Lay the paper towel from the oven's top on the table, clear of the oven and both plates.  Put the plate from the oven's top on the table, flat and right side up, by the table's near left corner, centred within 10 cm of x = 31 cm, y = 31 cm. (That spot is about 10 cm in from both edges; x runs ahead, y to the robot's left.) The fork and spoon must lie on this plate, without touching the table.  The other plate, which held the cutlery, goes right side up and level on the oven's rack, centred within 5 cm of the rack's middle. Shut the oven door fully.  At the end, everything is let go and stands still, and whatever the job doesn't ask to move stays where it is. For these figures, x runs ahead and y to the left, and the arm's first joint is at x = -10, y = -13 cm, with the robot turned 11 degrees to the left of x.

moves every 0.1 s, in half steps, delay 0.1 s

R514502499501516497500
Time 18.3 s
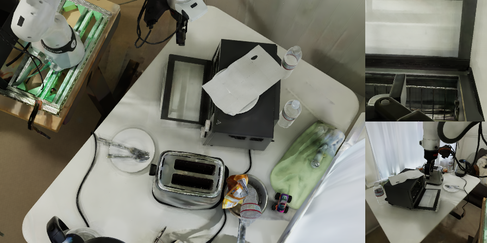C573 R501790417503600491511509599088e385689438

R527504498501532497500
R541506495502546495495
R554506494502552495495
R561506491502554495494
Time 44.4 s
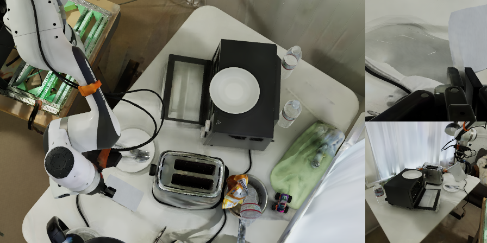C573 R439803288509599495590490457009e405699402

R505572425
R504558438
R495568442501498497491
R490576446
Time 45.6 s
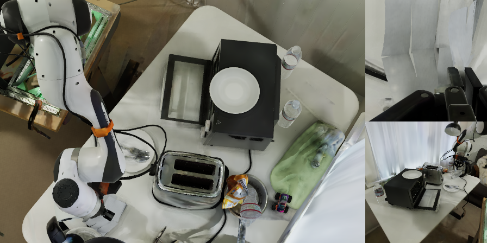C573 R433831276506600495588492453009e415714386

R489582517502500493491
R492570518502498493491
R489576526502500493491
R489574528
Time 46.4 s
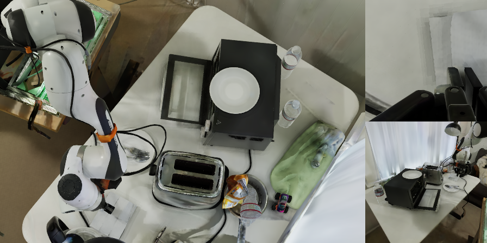C573 R430850283507600495587492451009e417717383

R503540518
R502530510
R500528506
R501528502
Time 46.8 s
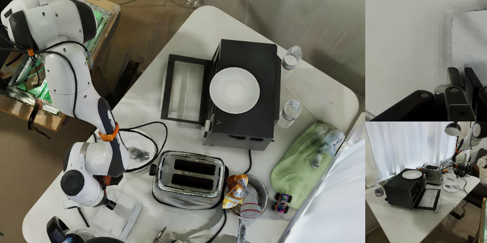C573 R430854286507600495587492451009e418718383

R502530499
R502532499
R501534497
R499530498
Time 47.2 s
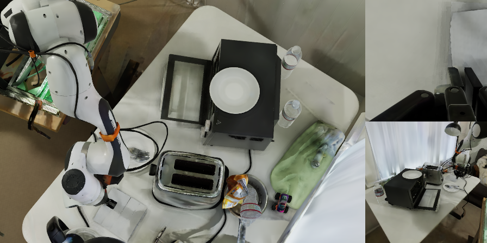C573 R430856287507600495587492451009e418719382

R499524496
R500518494
R500514494
R502512493
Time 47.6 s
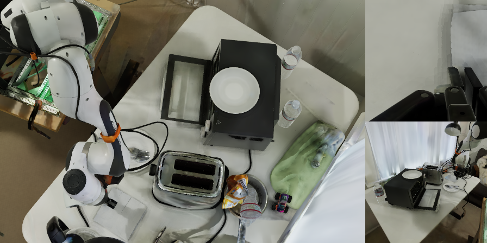C573 R430858288507600495587492451009e419720381

R500510494
R500508494
R502504493
R504502494
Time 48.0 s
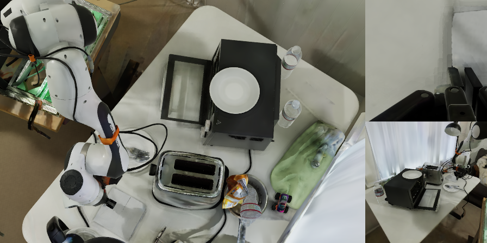C573 R430859288509599496587490452009e418720381

R505500496
R504500499
hold
hold
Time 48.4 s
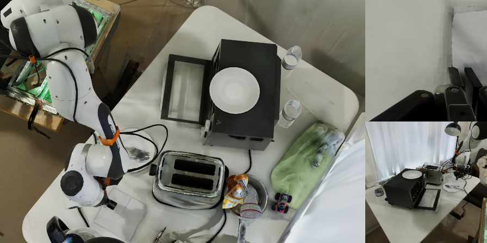C573 R430860287509599495587490452009e418721380

hold
hold
R499500503500502500527
R499500503500502500527
R499500503501502502526
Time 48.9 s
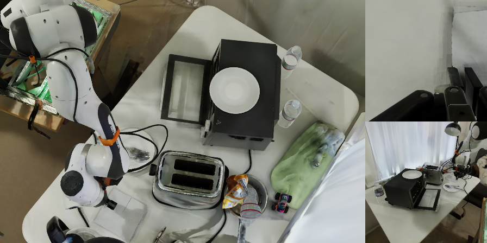C573 R430860287509599495587489452014e418721380

R499500503501500502517
R499500503501500502507
hold
hold
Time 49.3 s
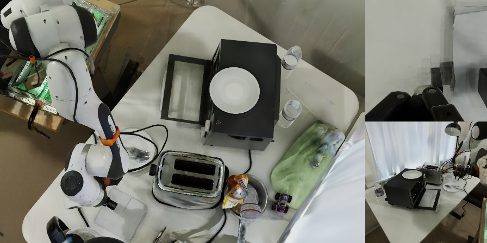C573 R430860287509599495587489452036e418721380

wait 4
R496498500
R489454504
R484408508
R495378532500498494500
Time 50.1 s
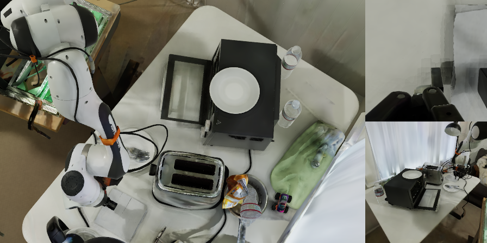C573 R429858286508600495587491452035e418719381

R509362557499496486500
R522380586498492479500
R532406604500490477500
R535426613499486475500
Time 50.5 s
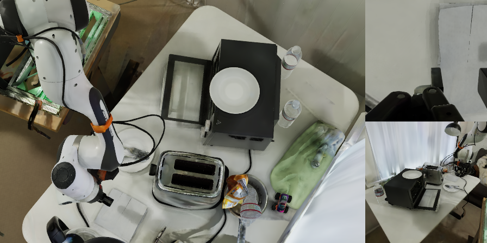C573 R431842289512599493587486453035e413710389

R528452590497488480500
R532456584494486479500
R536454582493486477500
R543450588492486473500
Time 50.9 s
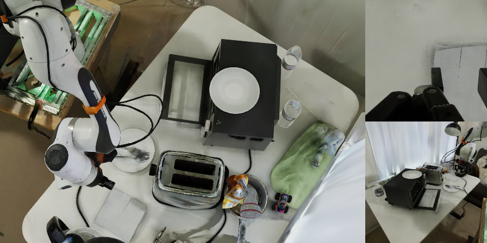C573 R435835301521598495588479456035e407702398

R534456571491488478500
R534452572489488478500
R536450576489488476500
R544446586490486474500
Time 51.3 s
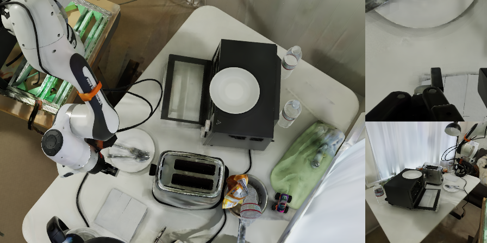C573 R440831310530595495587470461035e402697404

R533456569489490478500
R535454568489488478500
R540452570489488476500
R547450578488488475500
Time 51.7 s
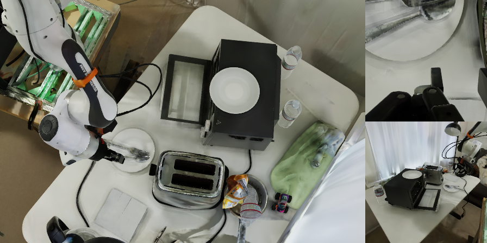C573 R446826320540592495585461465035e396693411

R555450582488486475500
R558448583486486475500
R556450579486486475500
R559452576485488473500
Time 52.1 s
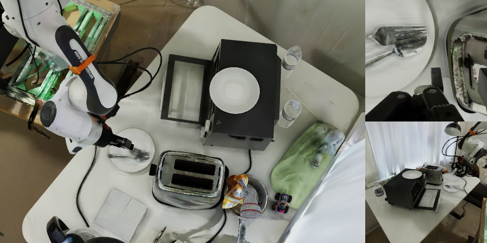C573 R455820330551586495582450471035e392691418

R560454573485488473500
R562458571486488475500
R565460567486488475500
R568462564487488477500
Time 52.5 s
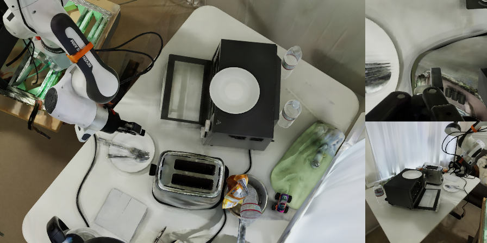C573 R465815340562579496576439477035e388690423

R569464561487488477500
R547474544489492483500
R548476541489492483500
R555476541488490481500
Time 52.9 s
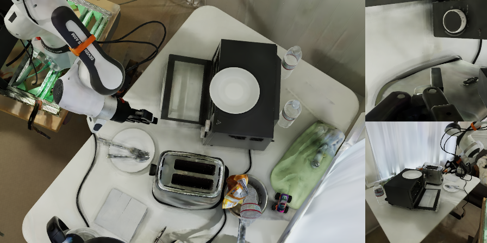C573 R476811348570572497570431483035e387689425

R568472549488488479500
R554476539491490482500
R558474540491490482500
R564472537489490478500
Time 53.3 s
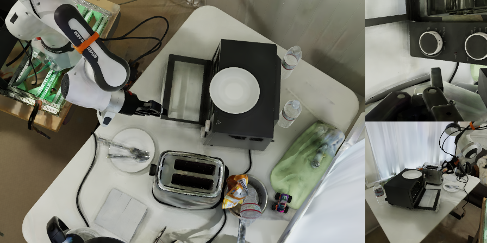C573 R484809355575566499565425487035e387689426

R576468541489490476500
R559476531491492482500
R564480531489492483500
R570480531490492480500
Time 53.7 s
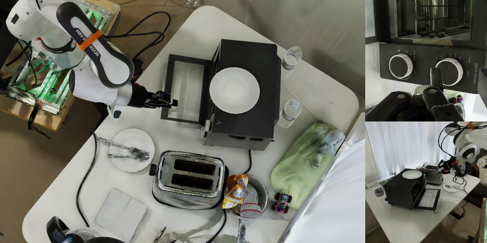C573 R494805361582558501558419492035e388689426

R575482533489490478500
R563488525490492485500
R557492521490494487500
R551492517491496488500
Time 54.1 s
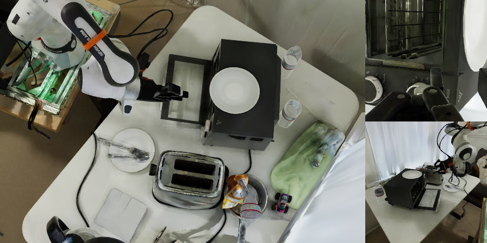C573 R503802367586550504550414496035e390690426

R547492516491496488500
R542494514491496488500
R536494510492496490500
R530496506493498492500
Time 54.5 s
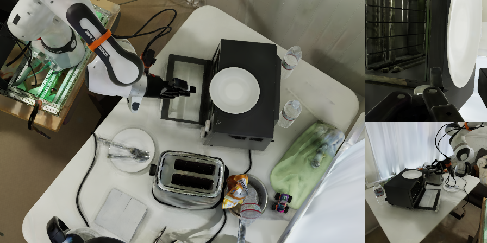C573 R509800371589545506546411498035e393690425

R525496503493498494500
R525496503493498494500
R524496506493498494500
R524498506493500494500
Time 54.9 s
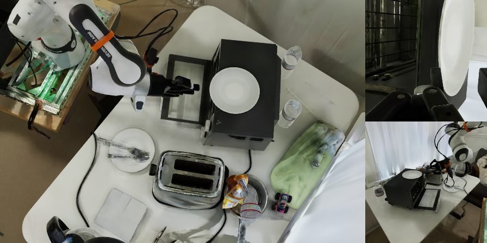C573 R512799372590543507543410499035e394690425

R520500503492500495500
R515500501492500497500
R509502496493500498500
R509500495495502498500
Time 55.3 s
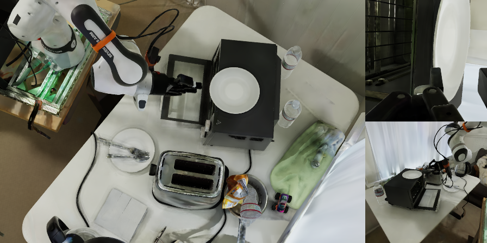C573 R514799373591542507542409500035e395690425

R507500495495502498500
R507500495495502498500
R505502496
R503502497
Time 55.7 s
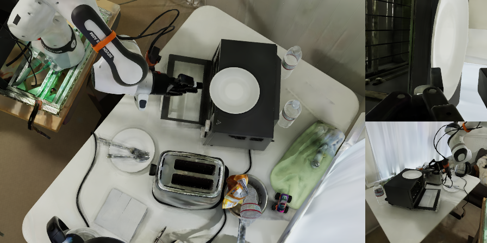C573 R514799373591541506541409501035e396690424

R500502496
R498502494
R498500494
R497500497
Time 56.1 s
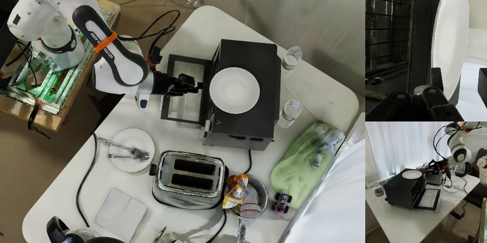C573 R515799373591541506541409502035e396691424

hold
hold
hold
R511520502500500494495
R525542503500500489495
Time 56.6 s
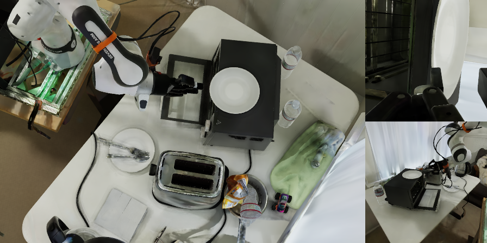C573 R515799372591541505540409502035e397691424

R536554505501498487493
R542562503501498487500
R547552499500498489500
R550538496500498494500
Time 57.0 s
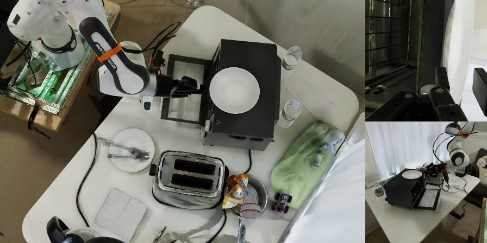C573 R519806374593535505535406502027e403693421

R551524498
R551516499
R539508502
R524504501
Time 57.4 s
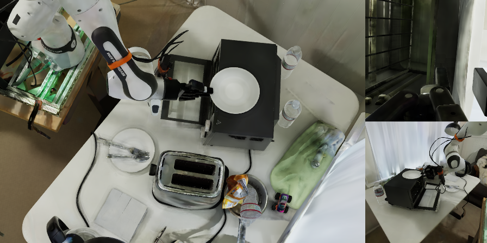C573 R525810373594534505534406502027e410695417

R513502501
R507500502
R504498505501498497492
R504498505501498497492
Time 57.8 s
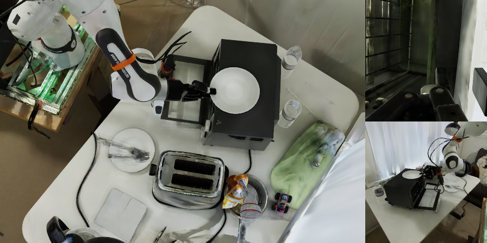C573 R527811373594534505533406502026e412696417

R504498505501500497494
hold
hold
hold
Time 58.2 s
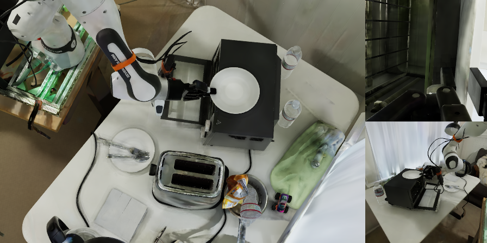C573 R528810374594533506533406501019e413696417

hold
R497500497
hold
hold
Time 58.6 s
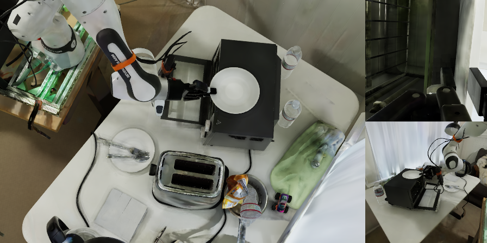C573 R528810373594532506532405501019e413696417

R498500501500500500481
R499500503500498500481
R499500503500498500483
R498502501499500503493
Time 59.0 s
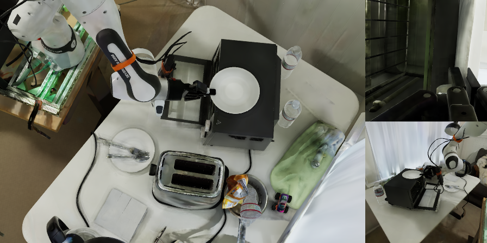C573 R528810373595532506532405501005e413696417

R497504503499500503495
R497502503499500503495
R497502503501500502495
R497502503
R496502501
R497502503
R497502503
R494486502
R490468502
R486450501
R483434500
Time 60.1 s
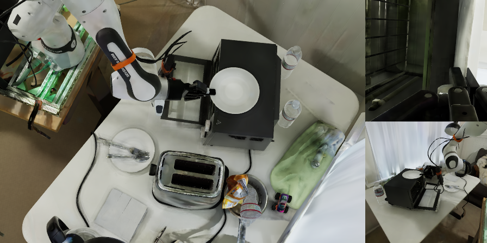C573 R527810373594533505533406502005e412696417

R487436501
R492444501
R494458502
R497470503
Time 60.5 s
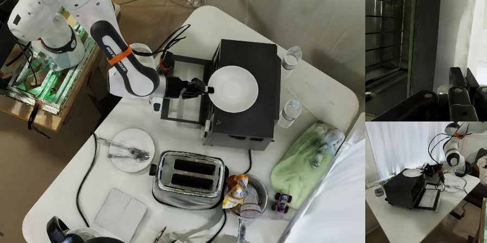C573 R526805373594534505534406503005e408694419

R498478501
R499484498
R499492498
R499496496
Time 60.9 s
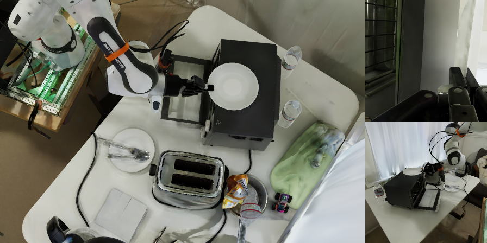C573 R525802374594533506533406502005e406693420

R500500496
R500502496
hold
hold
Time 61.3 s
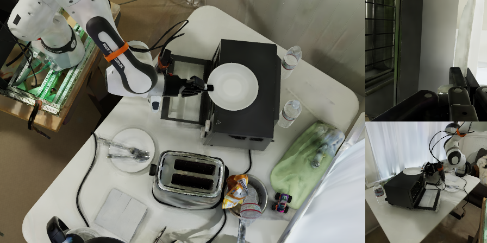C573 R525802373594533505533406501005e405693420

hold
hold
R503498531500496500495
R502496561498492501495
R502492589499490503495
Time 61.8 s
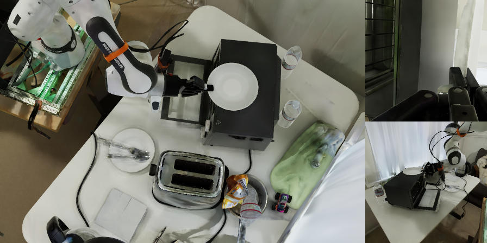C573 R525802374594533506533406501005e405693421

R501490581498492501495
R496486585498492501495
R495484586496494501495
R493484593497496503495
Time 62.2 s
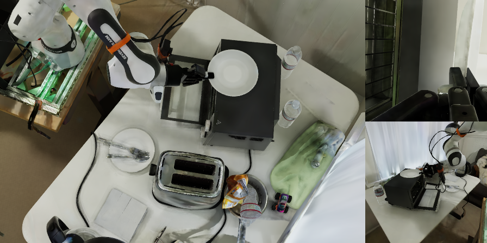C573 R526801386594533513533406503005e403692423

R494488573
R487488578494496502495
R482490580494496502495
R476492589494494502495
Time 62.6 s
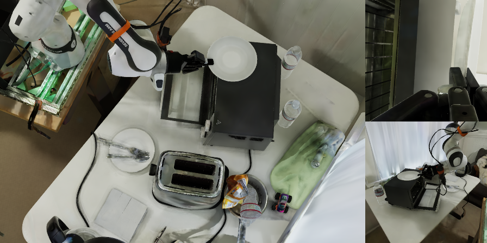C573 R525800398593533517533406503005e400691427

R479492568493498503495
R474492570493496503495
R465492571493496503495
R459494582494494502495
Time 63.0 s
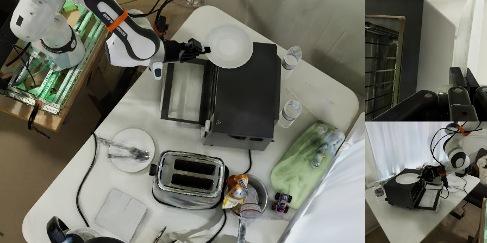C573 R523799409592534521534406505005e395690430

R465494565494498502495
R460494567494496502495
R453494567494496500495
R446496577494494500495
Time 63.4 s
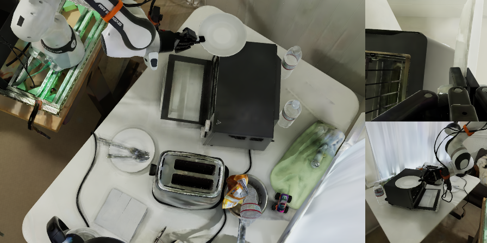C573 R518799420590535525535406506005e390689433

R455496562494498500495
R454500565493496503495
R454506569493496503495
R455510571493494503495
